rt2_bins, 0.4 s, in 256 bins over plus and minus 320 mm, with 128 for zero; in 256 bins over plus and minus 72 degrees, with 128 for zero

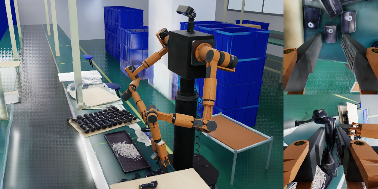R 352 215 121, -8 87 -48, 22 48 85, 16. L 389 494 20, -24 -5 -97, 20 -98 0, 32. Camera 940 1679 915, -32 -88 -34, -94 34 0

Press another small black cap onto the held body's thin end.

0 128 128 128 128 128 128 255 128 128 126 128 128 128 140
